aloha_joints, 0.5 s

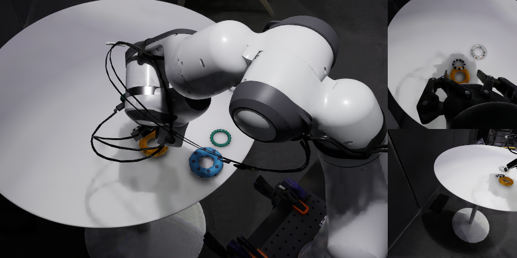R joints 18 23 -9 -120 142 185 52, 581 14 95, 53 -2 -85, -6 -100 -1, 88. Camera -15 507 1158, 38 -43 -82, -75 -66 1
[0.317, 0.409, -0.155, -2.099, 2.485, 3.235, 0.911, 1.00]

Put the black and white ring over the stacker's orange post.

[0.394, 0.448, -0.220, -2.063, 2.540, 3.262, 0.927, 1.00]
